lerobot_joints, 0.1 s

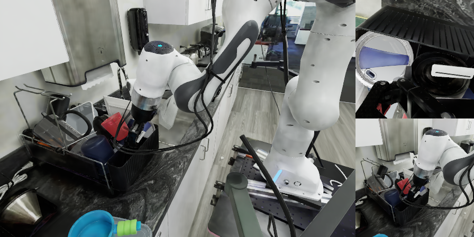R joints 12 0 19 -139 -25 155 32, 491 268 325, 36 -1 -93, -29 95 -12, 76. Camera 94 670 741, 42 -74 -53, -87 -49 0
{"j1.pos": 11.6, "j2.pos": 0.3, "j3.pos": 18.6, "j4.pos": -138.9, "j5.pos": -25.3, "j6.pos": 154.7, "j7.pos": 31.6, "grip.pos": 86}

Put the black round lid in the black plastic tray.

{"j1.pos": 11.7, "j2.pos": -1.0, "j3.pos": 18.7, "j4.pos": -138.9, "j5.pos": -23.5, "j6.pos": 153.7, "j7.pos": 30.0, "grip.pos": 41}
